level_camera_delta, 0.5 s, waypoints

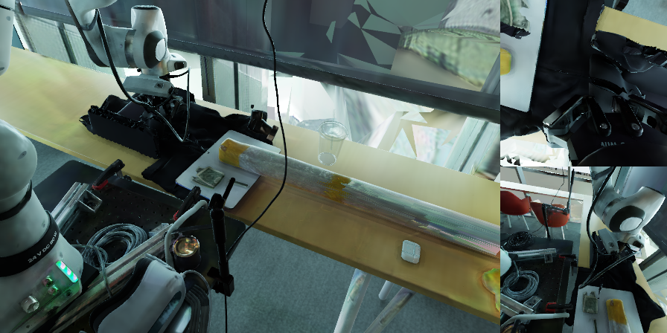R -273 651 938, -2 100 -3, -98 -1 20, 31. Camera 745, 0 67 74, 100 0 0

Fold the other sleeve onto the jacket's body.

R502498499500500500469
